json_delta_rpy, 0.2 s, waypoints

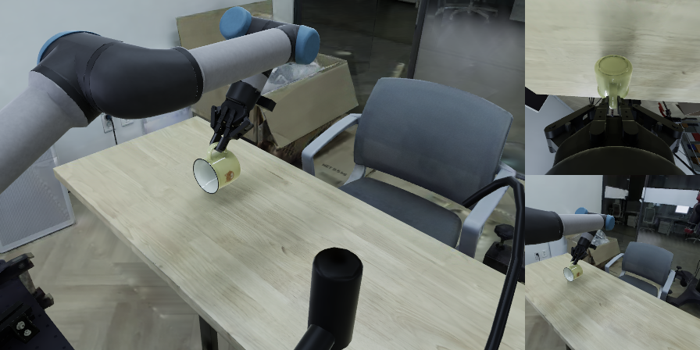R 679 228 153, -65 1 -76, 2 -100 -3, 15. Camera 37 -528 689, 61 58 -54, 69 -73 0

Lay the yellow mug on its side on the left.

{"arm": {"position": {"x": -29.2, "y": 81.2, "z": -3.6}, "rotation": {"roll": -1.4, "pitch": 2.4, "yaw": 0.0}, "grip": 0.00}}
